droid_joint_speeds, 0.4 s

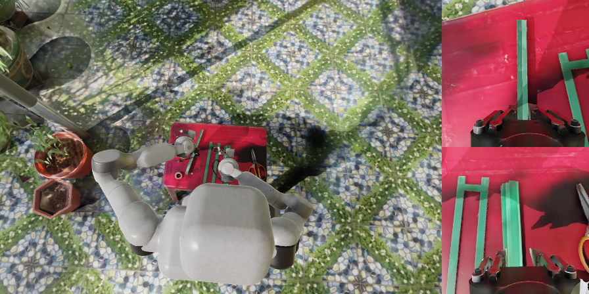R joints -39 64 -31 106 106 -29 86, 365 -48 72, 26 -1 -96, 0 -100 1, 37. L joints 4 -48 66 -92 -114 31 -46, 455 164 31, 23 -5 -97, -23 -97 -1, 15. Camera 50 -19 1378, 31 2 -95, 8 -100 1

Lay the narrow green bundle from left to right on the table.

[0.00, 0.00, 0.00, 0.00, 0.00, 0.00, 0.00, 0.58, -0.35, -0.08, 0.40, 0.24, 0.55, 0.29, 0.87, 0.89]
